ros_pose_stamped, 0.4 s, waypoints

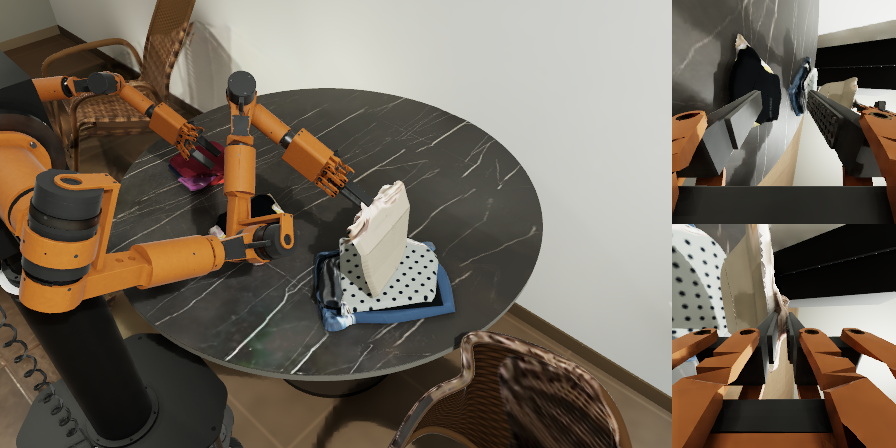R 550 -362 319, 30 -82 -49, 7 -49 87, 9. L 497 151 181, 33 -80 -50, 16 -47 87, 50. Camera -84 -955 1053, 50 54 -68, 73 -68 0
right_pose: {position: {x: 0.5497, y: -0.3624, z: 0.3187}, orientation: {x: 0.856, y: 0.105, z: 0.115, w: 0.492}}
right_gripper: {position: 0.0087}
left_pose: {position: {x: 0.4972, y: 0.1513, z: 0.1807}, orientation: {x: 0.852, y: 0.155, z: 0.104, w: 0.490}}
left_gripper: {position: 0.0503}

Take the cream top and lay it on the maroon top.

right_pose: {position: {x: 0.5611, y: -0.3069, z: 0.3323}, orientation: {x: 0.841, y: 0.191, z: 0.165, w: 0.478}}
right_gripper: {position: 0.0000}
left_pose: {position: {x: 0.5156, y: 0.1493, z: 0.2082}, orientation: {x: 0.838, y: 0.226, z: 0.093, w: 0.487}}
left_gripper: {position: 0.0589}
